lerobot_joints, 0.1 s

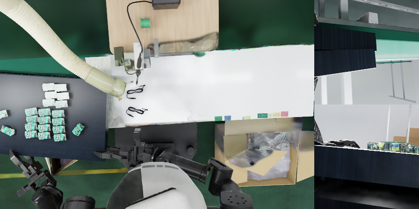R joints 1 -13 76 -82 -79 6 19, 45 286 80, 6 99 -9, 8 -9 -99, 30. L joints 40 30 13 -42 143 17 -62, 45 711 39, 77 64 -9, 13 -1 99, 65. Camera 453 -4 1176, -16 0 -99, -1 -100 0
{"right_j1.pos": 1.3, "right_j2.pos": -13.0, "right_j3.pos": 76.5, "right_j4.pos": -81.9, "right_j5.pos": -78.6, "right_j6.pos": 5.8, "right_j7.pos": 19.4, "right_grip.pos": 32, "left_j1.pos": 39.9, "left_j2.pos": 30.5, "left_j3.pos": 13.4, "left_j4.pos": -42.0, "left_j5.pos": 143.4, "left_j6.pos": 16.6, "left_j7.pos": -62.1, "left_grip.pos": 70}

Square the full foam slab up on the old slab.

{"right_j1.pos": 1.4, "right_j2.pos": -13.0, "right_j3.pos": 76.4, "right_j4.pos": -82.2, "right_j5.pos": -78.7, "right_j6.pos": 5.9, "right_j7.pos": 19.0, "right_grip.pos": 19, "left_j1.pos": 39.9, "left_j2.pos": 30.4, "left_j3.pos": 13.0, "left_j4.pos": -41.8, "left_j5.pos": 143.0, "left_j6.pos": 16.6, "left_j7.pos": -61.7, "left_grip.pos": 59}
